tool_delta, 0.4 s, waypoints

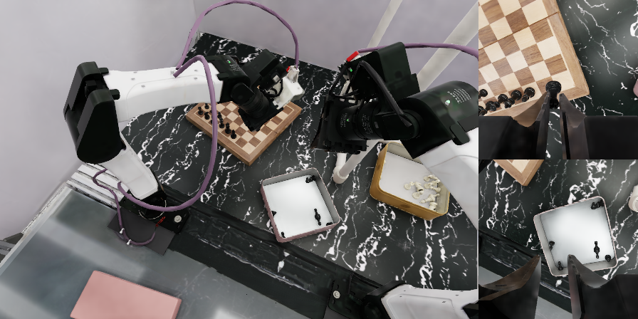R 177 449 293, -17 82 54, 98 21 -2, 28. L 56 570 436, 41 85 33, 43 14 -89, 10. Camera 712, 1 87 49, 100 -1 0

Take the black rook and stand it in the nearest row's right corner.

R501500501500500500499 L474499522486460495494
